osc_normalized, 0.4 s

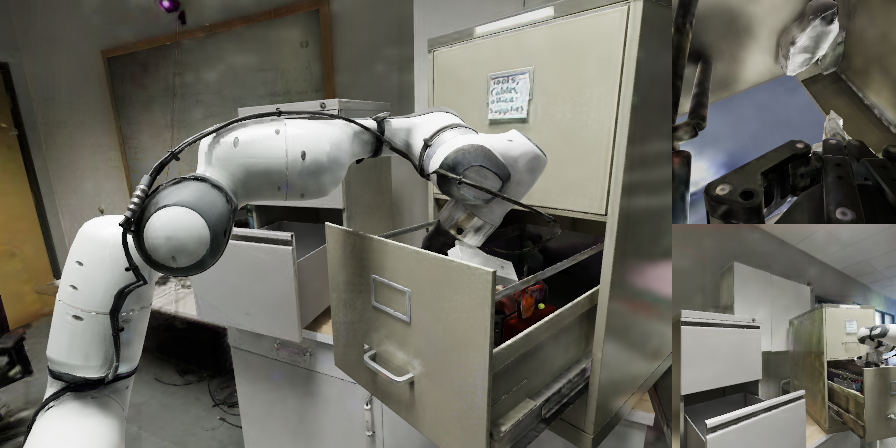R 458 -276 283, -10 59 -80, -78 45 43, 0. Camera -171 -562 602, 80 54 -24, 55 -83 -6

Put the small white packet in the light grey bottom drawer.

[-0.008, 0.058, -0.122, 0.011, 0.022, 0.023, 0.99]
